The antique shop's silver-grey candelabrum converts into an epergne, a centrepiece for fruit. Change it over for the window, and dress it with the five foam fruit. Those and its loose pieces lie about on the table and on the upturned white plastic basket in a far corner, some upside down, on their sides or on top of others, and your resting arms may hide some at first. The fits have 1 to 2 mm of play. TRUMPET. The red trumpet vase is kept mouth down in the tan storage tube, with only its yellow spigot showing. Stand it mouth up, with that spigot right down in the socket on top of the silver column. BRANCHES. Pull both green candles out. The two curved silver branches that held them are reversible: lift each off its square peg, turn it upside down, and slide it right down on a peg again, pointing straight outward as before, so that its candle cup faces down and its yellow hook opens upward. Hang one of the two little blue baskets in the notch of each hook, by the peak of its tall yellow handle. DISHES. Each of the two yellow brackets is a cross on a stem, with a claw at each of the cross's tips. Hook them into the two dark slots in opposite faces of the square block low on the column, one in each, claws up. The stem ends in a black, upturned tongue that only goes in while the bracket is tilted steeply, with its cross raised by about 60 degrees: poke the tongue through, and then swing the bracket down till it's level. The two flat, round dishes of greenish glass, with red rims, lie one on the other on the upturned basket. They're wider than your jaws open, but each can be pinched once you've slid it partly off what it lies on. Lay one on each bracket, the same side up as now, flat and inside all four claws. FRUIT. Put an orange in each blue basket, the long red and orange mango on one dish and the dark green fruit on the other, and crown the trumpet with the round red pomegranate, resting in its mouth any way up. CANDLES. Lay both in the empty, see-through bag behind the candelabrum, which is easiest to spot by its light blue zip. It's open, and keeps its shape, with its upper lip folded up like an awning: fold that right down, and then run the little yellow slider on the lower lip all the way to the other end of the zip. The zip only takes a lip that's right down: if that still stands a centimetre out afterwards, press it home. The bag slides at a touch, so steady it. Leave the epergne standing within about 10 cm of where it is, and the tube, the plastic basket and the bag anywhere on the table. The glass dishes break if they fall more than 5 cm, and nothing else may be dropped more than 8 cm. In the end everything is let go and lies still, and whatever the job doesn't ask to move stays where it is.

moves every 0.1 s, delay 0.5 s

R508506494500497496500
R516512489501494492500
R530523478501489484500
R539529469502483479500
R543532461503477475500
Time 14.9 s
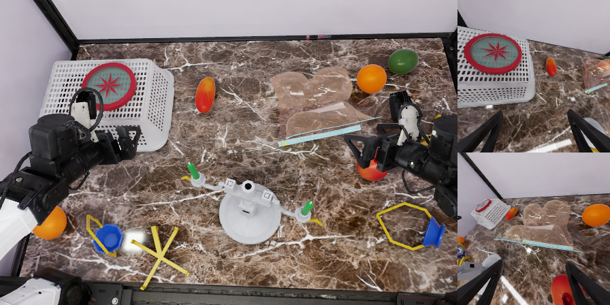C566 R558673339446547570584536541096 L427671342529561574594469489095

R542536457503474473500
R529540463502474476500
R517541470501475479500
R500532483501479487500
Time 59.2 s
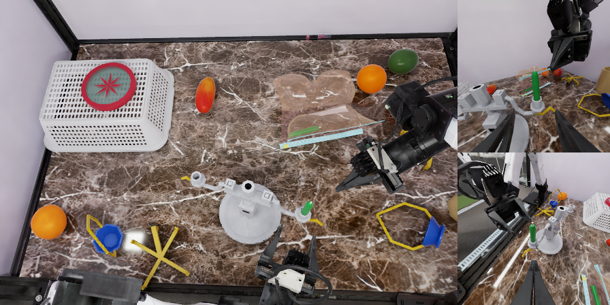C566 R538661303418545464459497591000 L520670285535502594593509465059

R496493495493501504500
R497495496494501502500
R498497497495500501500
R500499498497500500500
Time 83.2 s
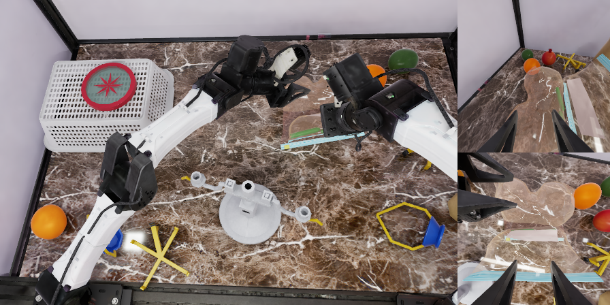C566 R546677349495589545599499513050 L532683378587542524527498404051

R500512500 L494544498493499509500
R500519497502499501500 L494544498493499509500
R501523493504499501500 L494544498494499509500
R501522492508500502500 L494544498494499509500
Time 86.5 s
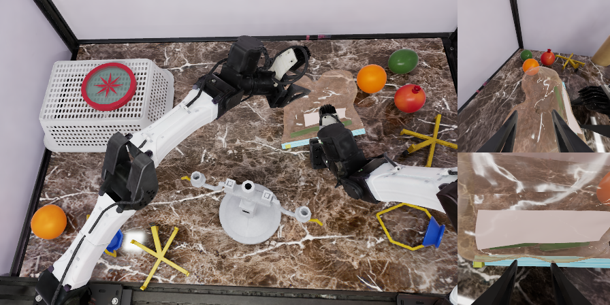C566 R544710354489567573599500515050 L533683378588541523525499403051

R501499501 L493538498493498508500
L494538497493498509500
R501495496500500500477 L494538497493498509500
R502491492500500500477 L494538497493498508500
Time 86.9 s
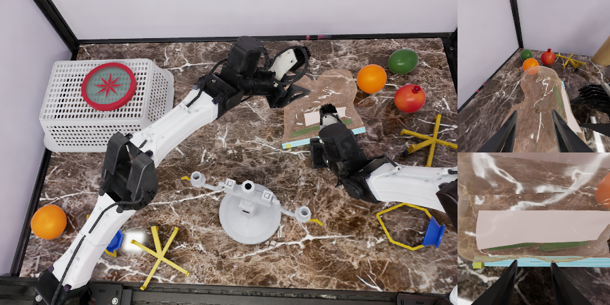C566 R545710355489566574599499515050 L532684378588541523525499403051

R496485481500500500485 L493538497493498508500
R488479470 L493538497493498508500
R463481463501499501500 L494538497493498508500
R440491458500498501500 L493538497493498509500
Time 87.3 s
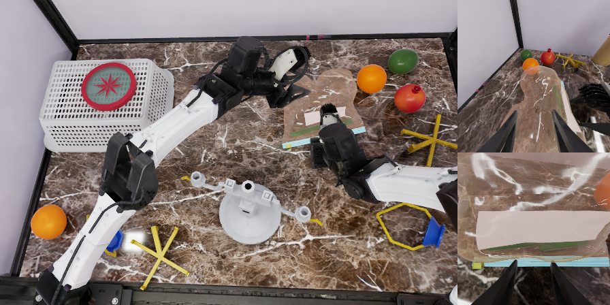C566 R545710355489566574599499515046 L532684378588541523525499403051

R441503461 L493538497493498509500
R451506472498501500500 L493538497493498509500
R477506485497504499500 L493538497493498509500
R494505492497504498500 L493538496493498509500
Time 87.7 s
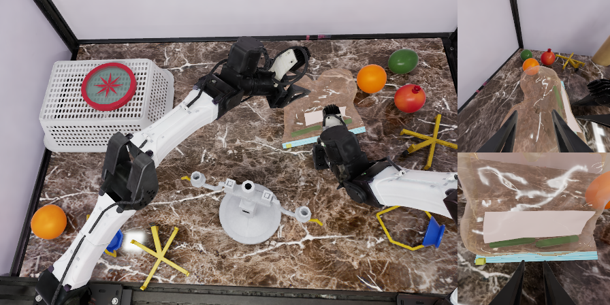C566 R545706352491563577599498513027 L533684378588541523525499403051

R499504494497503498500 L493538497493498509500
R499505494497501498500 L493538497493498509500
R498505494496500498500 L493538497493498509500
R498505493496500497500 L493538497493498509500
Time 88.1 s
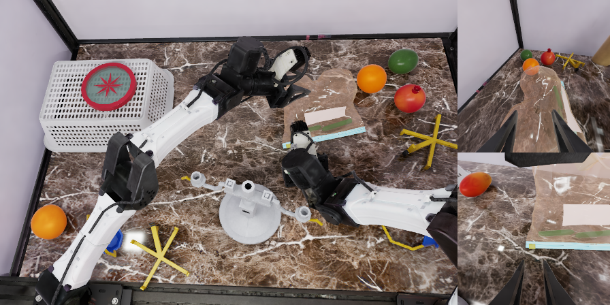C566 R525704343486561578598500518027 L533684378588541523525499403051

R497505493497500497500 L493538497493498509500
R497504494497499498500 L493538497493498509500
R498504495 L493538497493498509500
R500503497 L493538497493498509500
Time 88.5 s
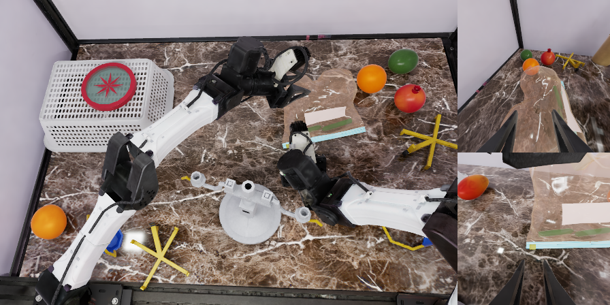C566 R525704343489560579599500514027 L533684378588541523525499403051

R500502498 L493538497493498509500
L493538497493498509500
L493538497493498509500
L493538497493498509500
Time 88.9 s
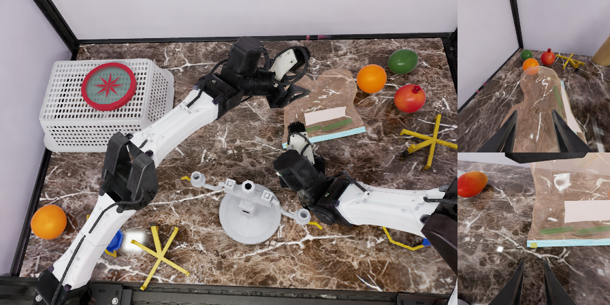C566 R525705342490562578599499513027 L533684378588541523525499403051

L493538497493498509500
L493538497493498509500
L493538497493498509500
L493538497493498509500
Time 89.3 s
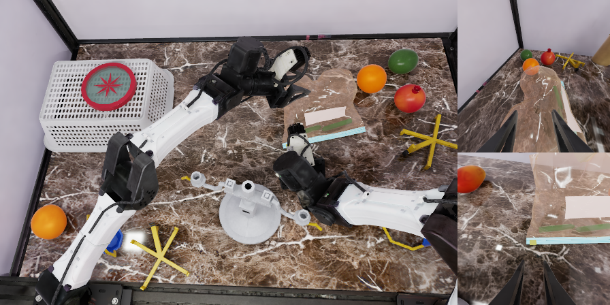C566 R525706341491563577599498514027 L533684378588541523525499403051

L493538497493498509500
R499501504 L493538497493498509500
R500502507501498501500 L493538497493498509500
R500506514501497501500 L493538496493498509500
R499510519501496500500 L493538497493498509500
R500514524501497499500 L493538497493498509500
R498514526 L493537497493498509500
R494508523502498501500 L493538497493498509500
R494503519503498502500 L493538497493498509500
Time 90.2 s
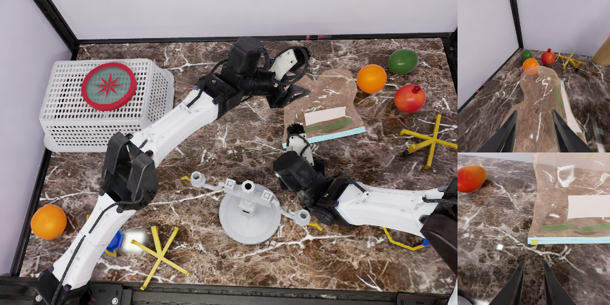C566 R524706341489564576599499515027 L533684378588541523525499403051

R498501513 L493538497493498509500
R501501509 L493538497493498509500
R502501506 L493538496493498509500
R502501506 L493538496493498509500
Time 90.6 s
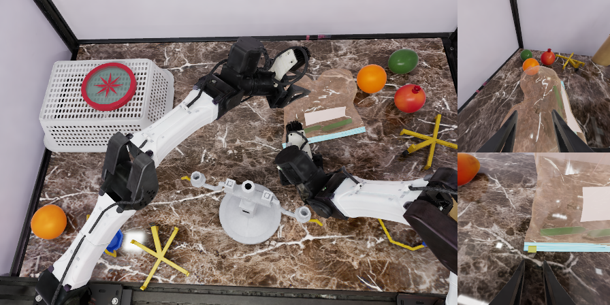C566 R525712346488565575599498517027 L533684378588541523525499403051

R503501505 L493538497493498509500
R503501505 L493538497493498509500
R503501505 L493538497493498509500
R502501504 L493538497493498509500
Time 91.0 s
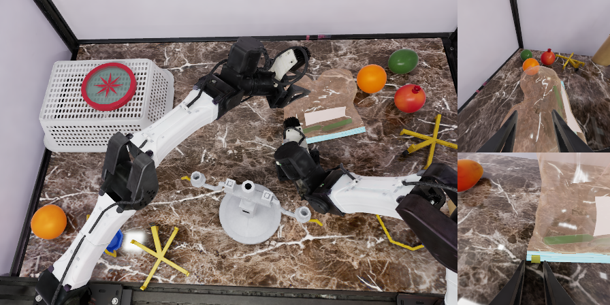C566 R523712349486563576598500518027 L533684378588541523525499403051

R501501502 L493538497493498509500
L493538497493498509500
R501501500499500499473 L493538497493498509500
R501501500499500499473 L493538497493498509500
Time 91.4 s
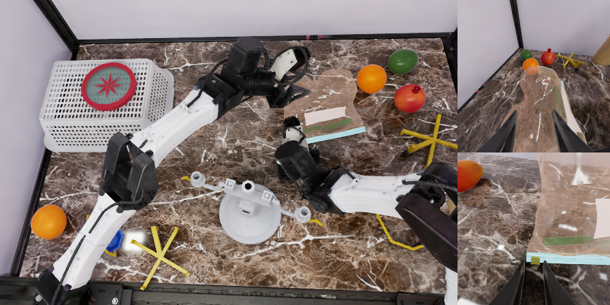C566 R523712349486563577598500518027 L533684378588541523525499403051

R503502500500501499485 L493537496493498509500
R502502499500501499488 L493537496493498508500
R502501499500501499488 L493537497493498508500
R502501499500501499488 L493537497492498508500
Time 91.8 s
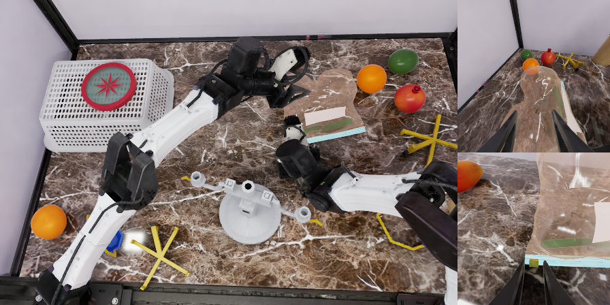C566 R523712350486563577598500519021 L533684378588541523525499403051

R502501499 L493537496492498509500
R502501499 L493537496492498509500
R502501499 L493537496492498509500
R502501499 L493537496492498509500
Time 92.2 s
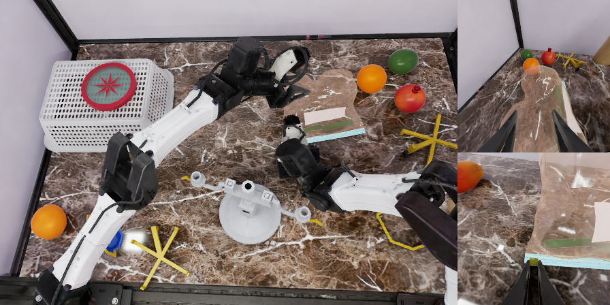C566 R523712350485563577598500519012 L533684378588541523525500403051

R502501499 L493537496492498509500
R502501499 L493537496492498509500
R501501499 L493537496492498509500
R501501499 L493537496492498509500
R501501499 L493537496492498509500
R502501499 L493537496492498509500
R502501499 L493537496492498509500
R502501499 L493537496492498509500
R502501499 L493537496492498509500
R502501500 L493536496492498509500
R502501500 L493537496492498509500
R502501500 L493536497492498509500
L493537497492498509500
L493536497492498509500
L493536496492498509500
R506501501 L493536496492498509500
R511501502 L493536496492498509500
R521501504 L493537496492498509500
R531501506 L493537496492498509500
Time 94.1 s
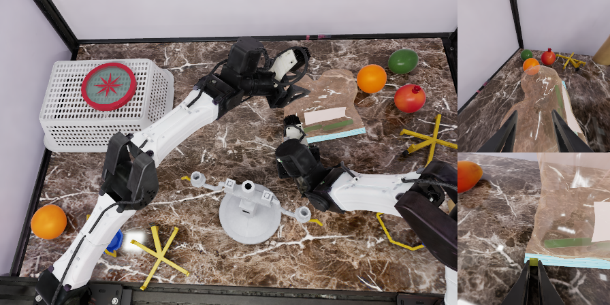C566 R523712350486563577598499518012 L533684378588541523525500403051

R540501508 L493537496492498509500
R545501509 L493537496492498509500
R544501509 L493536496492498509500
R541501509 L493536496492498508500
R538501508498497500490 L493536496492498508500
R537501508498497501490 L493537496491498508500
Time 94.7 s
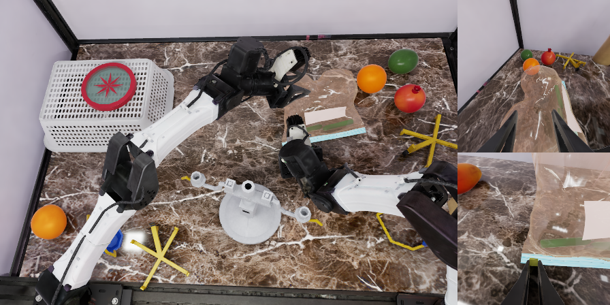C566 R526712351486561578598500518012 L533684378588541523525500403051

R536501507498497501490 L493536495491498508500
R536501507498497501490 L493536495491498508500
R536500506498497501490 L493536495491498508500
R537500506498497501490 L493536495490498508500
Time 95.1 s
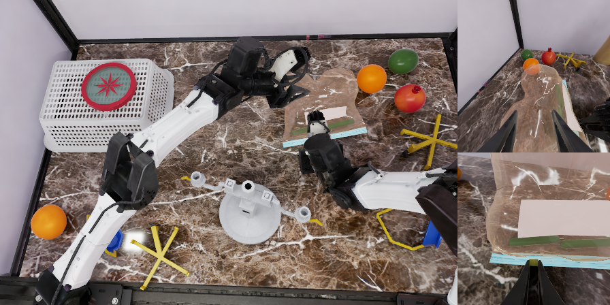C566 R539712353489562578599498516012 L533684378588541523525501403051

R537501506 L493536494490498508500
R537501506 L494535494490498508500
R536501506 L494535494490498508500
R537500505 L493536494490498508500
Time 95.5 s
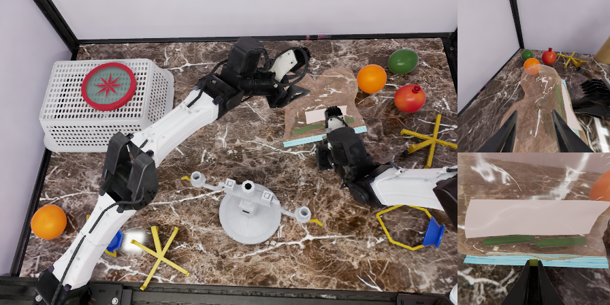C566 R549712355488562577599498517012 L532684378588541524525502403051

R531500504 L493536495490498508500
R526500502 L493536495490498508500
R516500500 L493535494490498508500
R510500498 L493535494490498508500
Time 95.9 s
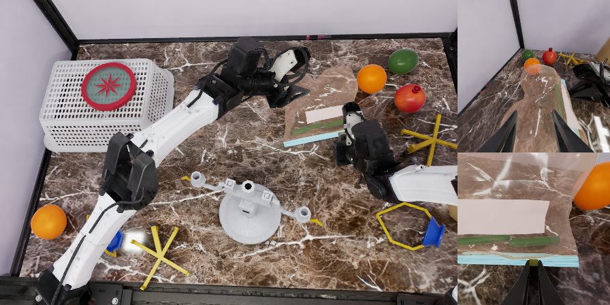C566 R560712358488563577598498517013 L532684379588541524526502403051

R505500497 L493536494490498508500
R504500496 L493536494490498508500
R503500496 L493536494490498508500
R503500496 L493536495490498508500
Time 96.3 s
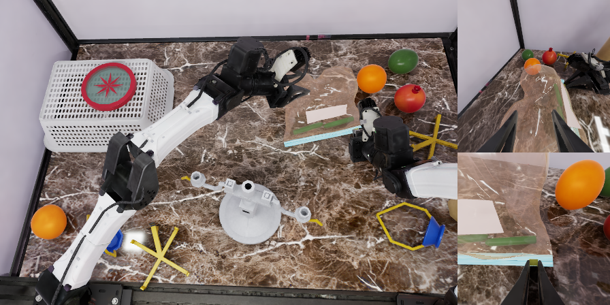C566 R568712360487563576598499518012 L532684379588541524526502403051

R502500496 L493536495490498508500
R500500496 L493536495490498508500
R499500497 L493535494490498508500
R498500497 L493535495490498508500
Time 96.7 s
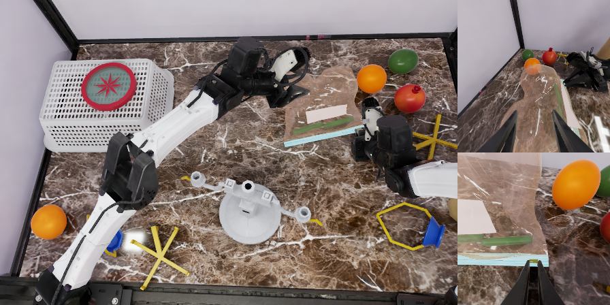C566 R570712360487563576598499517012 L532684379588541524526502403051

R497500498 L493535495490498508500
R497500498 L493535495490498508500
R497500499 L492535495490498508500
R497500499 L492535495490498508500
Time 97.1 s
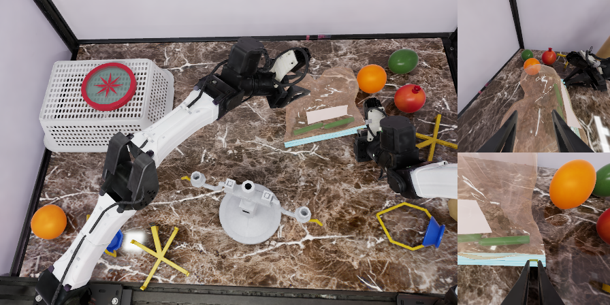C566 R571712360487563577598499517012 L533684378588541524525502403051

R498500499 L492535496490498508500
R498500499 L492535495490498508500
R498500499 L492535496490498508500
R498500500 L492535496490498508500
R498500500 L492535496490498508500
R498500500 L492535496490498508500
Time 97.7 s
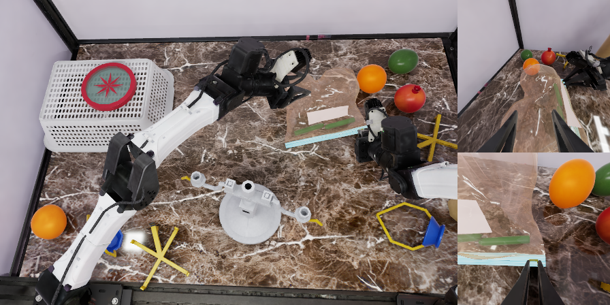C566 R571712359487563576598499518012 L533684378588541524525502403051

R498500500 L492535496490498508500
R498500500 L492535496490498508500
R498500500 L492535496490498508500
R498500500 L492535496490498508500
R498500500 L492535496490498508500
R499500500500500500518 L492535496490497508500
R500500500500500500518 L492535496490497508500
R501495494500500500517 L493525496491498507500
R503490490 L495516496491499507500
R505485485 L496507496492499506500
R506481486503501498500 L497498496493500506500
R505476489505501498500 L490488498494498505500
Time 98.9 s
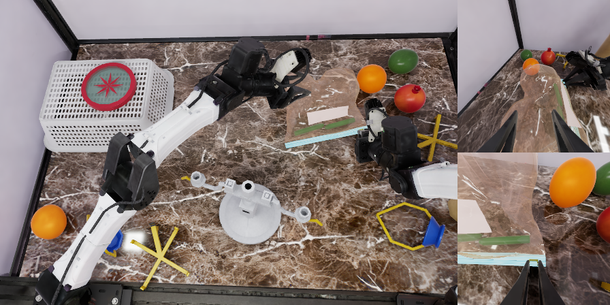C566 R571712359486564576598500518021 L533684378588541523525502403051

R503472493507501499500 L482478501495496504500
R509468499505504499500 L466459502495491504500
R514466503502506499500 L452437505496487503500
R527459500495511498500 L440419503498484503500
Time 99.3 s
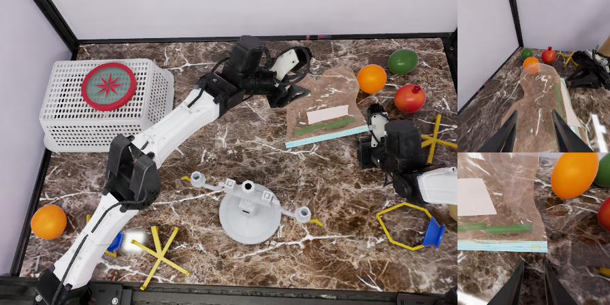C566 R572712353485568572598501519030 L533684378587544523525501403051

R539450497490516498500 L439399504503483499500
R552451496484522498500 L438384499507483495500
R559462491478525498500 L439376494510483493500
R563482482471528498500 L436382486510483493500
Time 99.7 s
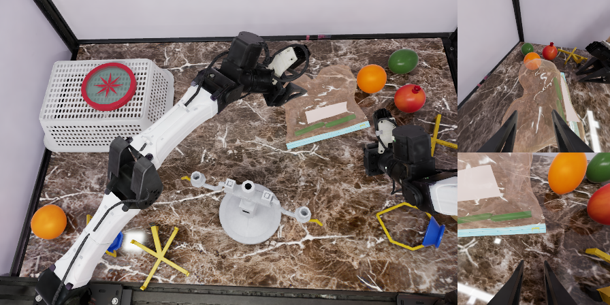C566 R573708347486570570598502518030 L528685378583551523529496404051

R563494474466529498500 L435390482510483494500
R556503472467527499500 L433404475509483495500
R550508472470525499500 L431413471508482495500
R533514482480516498500 L430422464508482495500
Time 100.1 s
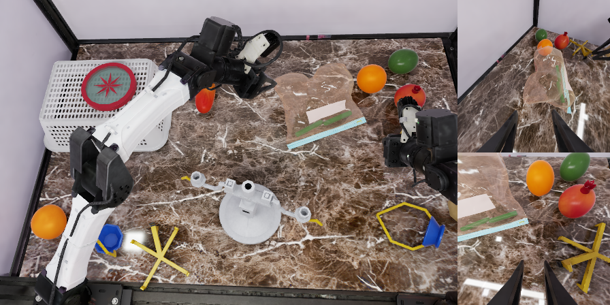C566 R584695345494578563600505503030 L509675379573562530544492410051

R519516494489509497500 L430426461509482495500
R509510506498503496500 L430433456510482495500
R507503513503500495500 L431439454510482495500
R507498515504499495500 L433451450509481495500
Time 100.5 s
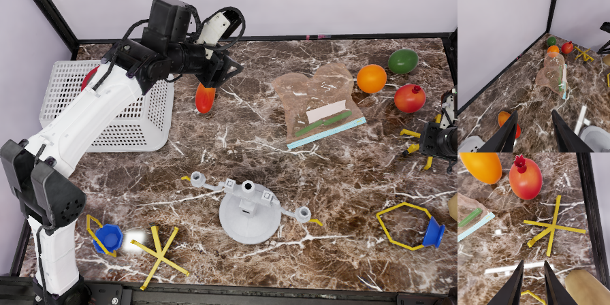C566 R601691338505593536596505473030 L488655374566563542557495418051

R507498515505499495500 L434458449509481496500
R507498515505499495500 L436470447509481496500
R507498515505499495500 L438477446509481496500
R506498515505499495500 L441486446509481496500
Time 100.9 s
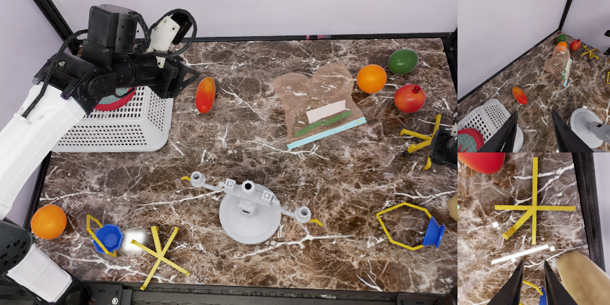C566 R606696331506598518592502462030 L466644362556565551570496428051

R505498514504499496500 L444492446509481497500
R504496511504499496500 L454494456509483497500
R503495508503499497500 L463495466509485497500
R501495506 L479488484509490496500
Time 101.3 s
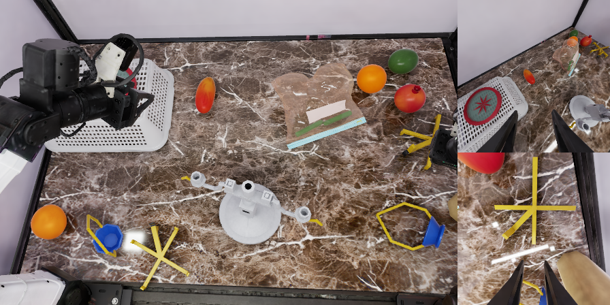C566 R606696331506598518592502462030 L445641345545566560581498441051

R501496503 L490483496509493496500
R499498501 L496478503509496495500
L498476504510497495500
L499476504510497495500
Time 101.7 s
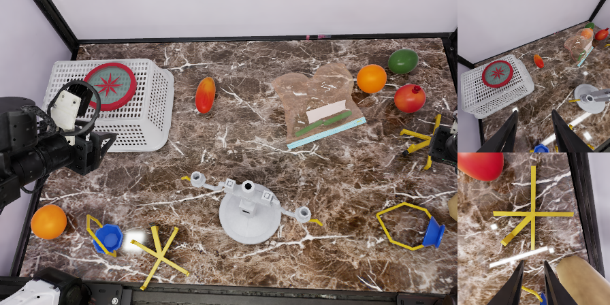C566 R608697334509598520592500461030 L428646328534566567589500455051

R499500498 L500476504510498495500
L501476504510498496500
L501479504509499496500
L501484504506499498500
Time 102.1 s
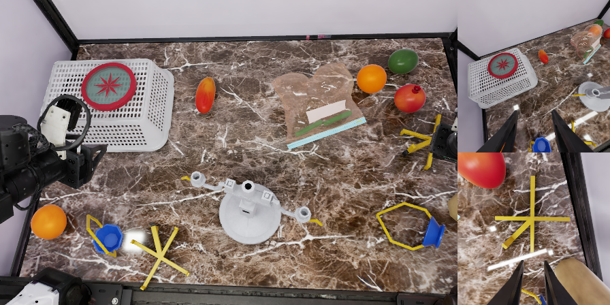C566 R609696335510597522592499462030 L424649324530567568591501459051

L501490504504500499500
L501494502
L501495501
L501497501
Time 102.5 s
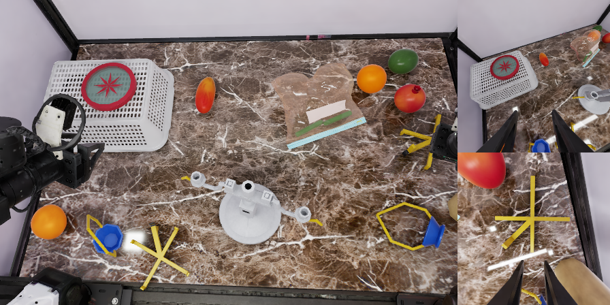C566 R609696335510597522592499462030 L424646324530563571592500461051

L501497500
L500498500
hold
hold
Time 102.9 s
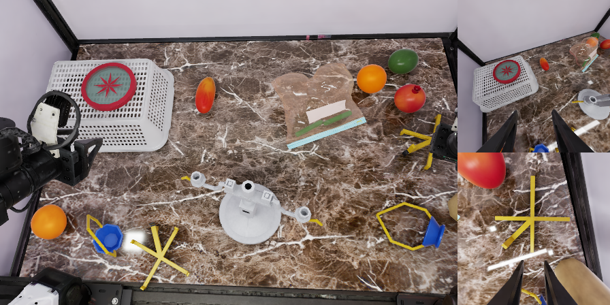C566 R609696335510597522592499462030 L424644325531560574592500462051

hold
hold
hold
hold
